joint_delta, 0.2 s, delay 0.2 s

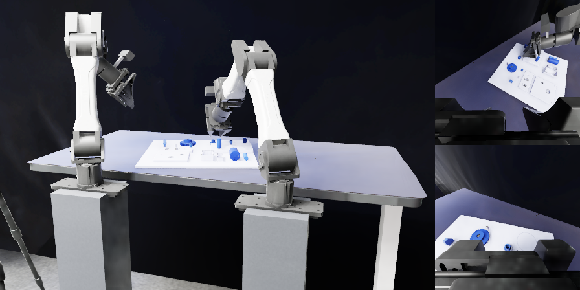R joints 30 127 87 10 0 0, 516 46 52, 76 43 -49, 50 -87 0, 36. L joints 26 103 93 -61 45 63, 387 336 170, 52 -53 -67, -71 -71 1, 73. Camera -881 -338 343, 94 25 -22, 26 -97 0

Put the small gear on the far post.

R501504503503497502501 L501501501501514500501
